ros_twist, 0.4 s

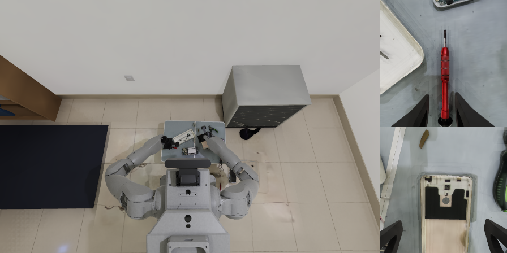R 515 -152 58, 25 6 -97, 26 -97 0, 89. L 437 159 33, -5 -26 -96, -99 17 0, 28. Camera 56 -3 1558, 36 -1 -93, 0 -100 1

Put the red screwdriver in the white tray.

right_twist: {linear: {x: 0.000, y: 0.000, z: 0.000}, angular: {x: 0.00, y: 0.00, z: 0.00}}
right_gripper: {position: 0.090}
left_twist: {linear: {x: 0.001, y: 0.000, z: -0.010}, angular: {x: 0.00, y: 0.00, z: 0.00}}
left_gripper: {position: 0.027}
